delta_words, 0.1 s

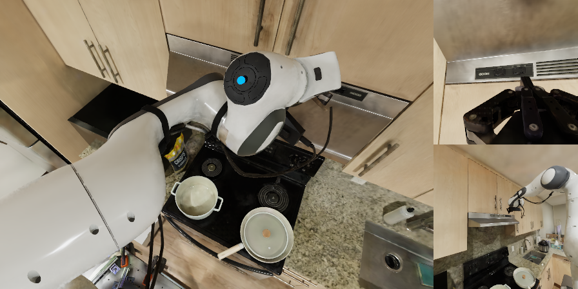R 250 367 433, 62 53 58, -68 0 73, 0. Camera 1279, 0 82 57, 100 0 0

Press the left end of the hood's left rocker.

R right 21 down 31 away 18 tipaway 0 close 1
